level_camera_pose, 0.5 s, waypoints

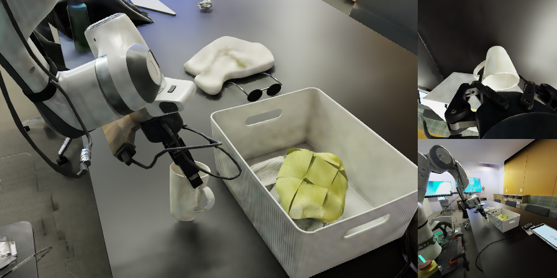R -38 578 631, 37 93 -5, -37 20 91, 83. Camera 695, 0 61 79, 100 0 0
R491645408537593495463520591083

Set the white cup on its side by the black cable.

R487643401525594478434533568043
